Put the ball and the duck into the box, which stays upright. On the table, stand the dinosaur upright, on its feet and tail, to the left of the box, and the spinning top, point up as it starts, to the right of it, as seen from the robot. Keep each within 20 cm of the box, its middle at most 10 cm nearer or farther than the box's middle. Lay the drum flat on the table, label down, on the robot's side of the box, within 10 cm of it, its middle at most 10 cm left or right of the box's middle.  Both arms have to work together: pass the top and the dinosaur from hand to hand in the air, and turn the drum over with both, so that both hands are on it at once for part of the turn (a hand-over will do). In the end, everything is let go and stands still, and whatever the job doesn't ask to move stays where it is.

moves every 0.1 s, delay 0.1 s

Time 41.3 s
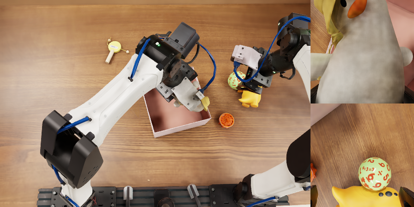C572 R571664324472595515536496593087 L521658312532594508427530438064

R513509510491497482500 L504534499499512497490
R511508508492498484500 L505535496498508498490
R510509507493498485500 L504533496498505498490
R509508505493498487500 L503529497498503498490
R508508504493498488500 L502527497498502498490
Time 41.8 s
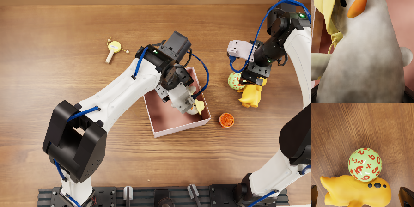C572 R574665329489599506533498595087 L521672315538592507421536450064

R507508503495498490500 L503525497
R506508502496498491500 L503523496
R505507500496499493500 L503516497
R504507500496499494500 L503514497
R504507500495499494500 L504512498
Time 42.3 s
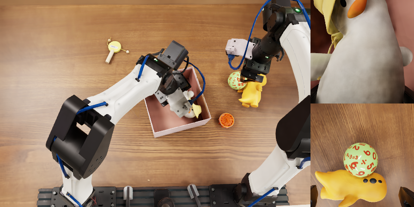C572 R575665331495600504532498595087 L521681314538592506420536451064

R503508500495498495500 L503511497
R502508499496498495500 L503511497
R502508498497498495500 L503510498
R502507498497498496500 L503509498
R502507497496498496500 L503508497
